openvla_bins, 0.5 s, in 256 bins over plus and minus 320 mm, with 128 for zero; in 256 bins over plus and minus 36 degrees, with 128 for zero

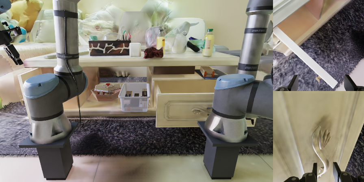R 381 107 843, -56 16 81, 1 98 -19, 29. L -633 -147 884, 30 84 46, 71 13 -70, 77. Camera 493, -1 -94 -33

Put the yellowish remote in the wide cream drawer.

128 128 128 128 128 128 85 146 95 172 115 98 136 222
